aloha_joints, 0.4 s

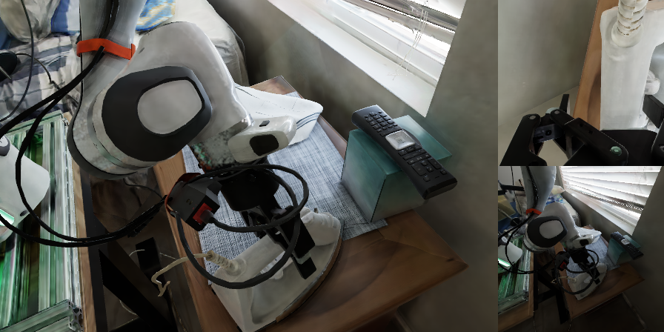R joints 34 65 -55 -149 -28 209 20, 359 -291 84, 11 -56 -82, -16 80 -57, 87. Camera 268 -477 524, 20 65 -74, 90 -42 -13
[0.588, 1.133, -0.969, -2.604, -0.486, 3.639, 0.345, 0.99]

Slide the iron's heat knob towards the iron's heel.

[0.660, 1.038, -1.017, -2.659, -0.515, 3.573, 0.339, 1.00]
